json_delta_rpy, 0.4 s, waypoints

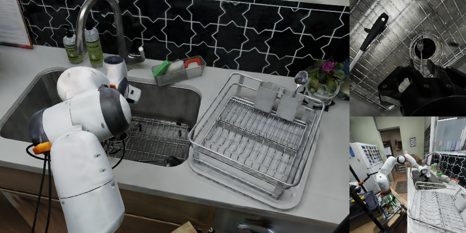R 281 638 -132, -5 3 -100, -2 100 4, 40. Camera 1 -210 848, 37 57 -73, 84 -55 0

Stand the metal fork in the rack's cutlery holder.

{"arm": {"position": {"x": 13.2, "y": 16.3, "z": -8.5}, "rotation": {"roll": -2.1, "pitch": -0.8, "yaw": 3.9}}}
